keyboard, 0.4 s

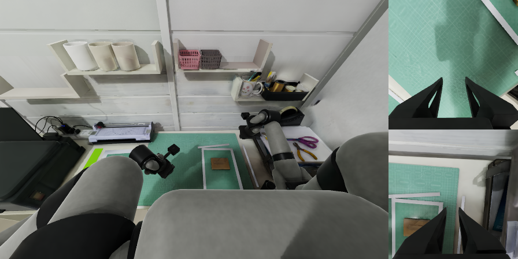R 290 533 466, -3 93 37, 100 0 8, 25. L -127 580 288, 19 94 28, 75 4 -66, 48. Base. Camera 646, 1 72 70, 100 -1 0

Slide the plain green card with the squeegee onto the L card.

L> d46 k1 e5 j1 x5
